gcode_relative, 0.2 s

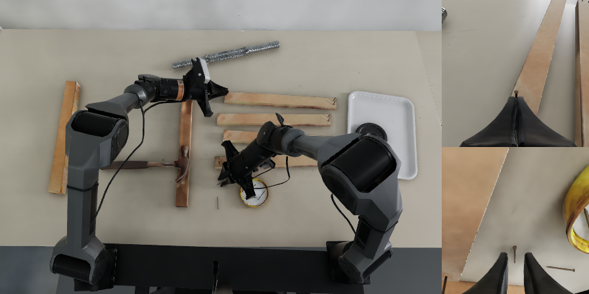R 207 -10 17, -23 51 -83, -93 -38 3, 14. L 471 -12 48, 20 -87 -46, -97 -23 2, 0. Camera 1 4 851, 34 -1 -94, -2 -100 0

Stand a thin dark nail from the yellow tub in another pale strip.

T1 G91 G1 X0.0 Y0.0 Z0.0 A0.0 B0.0 C0.0 S13.8
T2 G91 G1 X-0.3 Y0.2 Z-0.4 A0.0 B0.0 C0.0 S0.0
